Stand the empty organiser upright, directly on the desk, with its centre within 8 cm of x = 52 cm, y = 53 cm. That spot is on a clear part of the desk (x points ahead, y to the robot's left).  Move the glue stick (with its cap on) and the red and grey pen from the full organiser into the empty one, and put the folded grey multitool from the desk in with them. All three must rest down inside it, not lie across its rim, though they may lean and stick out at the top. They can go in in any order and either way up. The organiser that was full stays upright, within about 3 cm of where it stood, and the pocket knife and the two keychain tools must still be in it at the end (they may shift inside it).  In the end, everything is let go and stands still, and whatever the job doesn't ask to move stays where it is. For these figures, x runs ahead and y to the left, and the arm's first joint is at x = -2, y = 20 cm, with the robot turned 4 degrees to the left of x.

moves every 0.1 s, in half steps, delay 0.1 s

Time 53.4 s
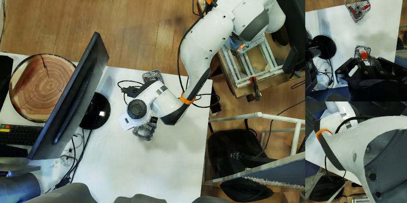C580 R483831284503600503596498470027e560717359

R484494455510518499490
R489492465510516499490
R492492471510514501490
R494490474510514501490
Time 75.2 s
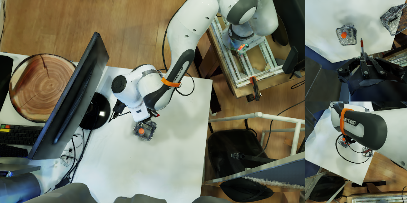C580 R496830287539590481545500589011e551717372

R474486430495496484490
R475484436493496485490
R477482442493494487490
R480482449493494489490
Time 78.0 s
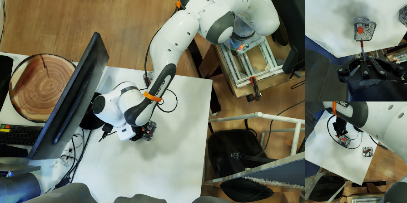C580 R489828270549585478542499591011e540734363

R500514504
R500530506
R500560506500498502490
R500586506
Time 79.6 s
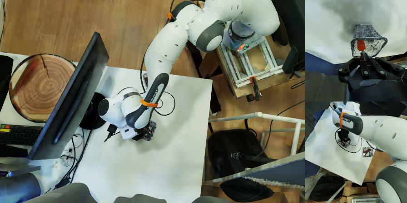C580 R491856272552583478541499591011e534747361

R492518499503500508490
R492516499503500508490
R492516501503500508514
R492516501503500508510
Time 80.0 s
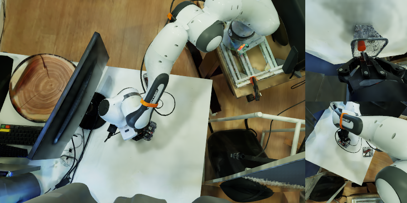C580 R490857272551583478541499591011e534747361

R496514500502500506510
R498510500
R500508500
R500504502
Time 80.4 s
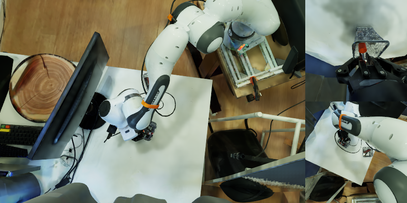C580 R489859271549585479541499591020e534747360

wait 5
R494484504
R487470507
R475434512
R465400517
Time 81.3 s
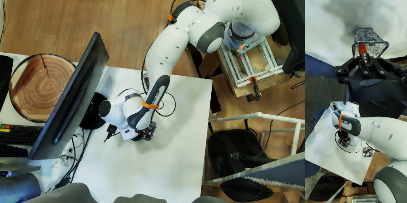C580 R488858272548585478541500591020e535746360

R471372518
R481356516
R493374511
R504398504
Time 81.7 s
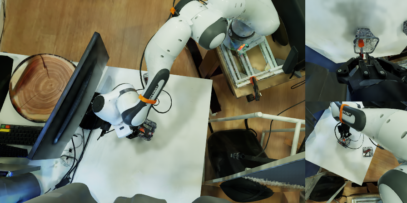C580 R483841274546586479540501591020e536741362

R510436501502502494500
R512466499501502492500
R512482501501504492500
R512488501501504492500
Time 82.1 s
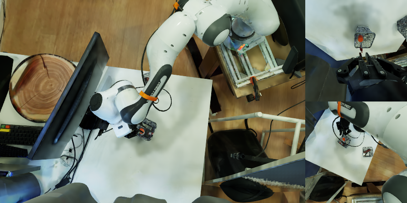C580 R483834274546586479540501592020e538738363

R512488501501504492500
R512488501501504492500
R510488499500502494500
R506488498
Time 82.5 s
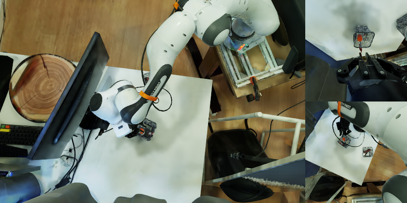C580 R484834274547586479541500591020e537738363

R502490498
R500494498
R498496498
R498496498
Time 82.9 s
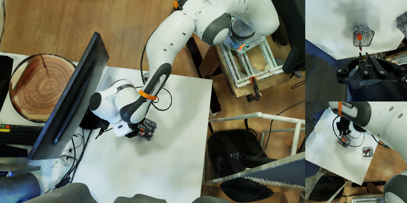C580 R484833274548585479541500591020e537737364

hold
hold
hold
hold
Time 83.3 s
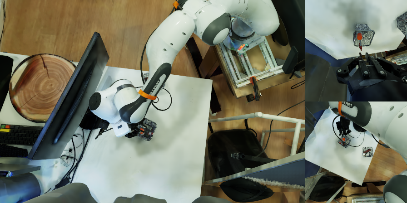C580 R484833274548585478541500591020e537737364

hold
hold
hold
hold
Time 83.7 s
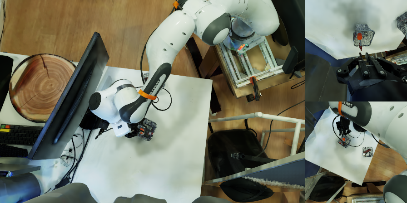C580 R484833274548585478541500591020e537737364

hold
hold
hold
hold
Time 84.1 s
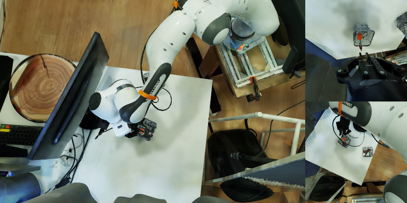C580 R484833274548585478541500591020e537737364

hold
hold
hold
hold
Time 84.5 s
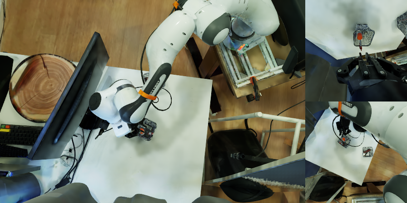C580 R484833274548585478541500591020e537737364

done
